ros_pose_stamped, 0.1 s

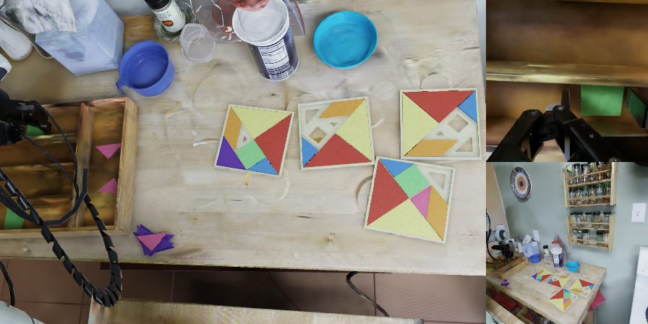R 468 459 22, -1 -3 -100, -10 99 -3, 60. Camera 144 -205 856, 28 24 -93, 7 -97 -23
pose: {position: {x: 0.4683, y: 0.4593, z: 0.0222}, orientation: {x: 0.049, y: -0.999, z: 0.015, w: 0.004}}
gripper: {position: 0.0600}

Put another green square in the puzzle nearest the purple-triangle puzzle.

pose: {position: {x: 0.4699, y: 0.4639, z: 0.0199}, orientation: {x: 0.048, y: -0.999, z: 0.003, w: 0.001}}
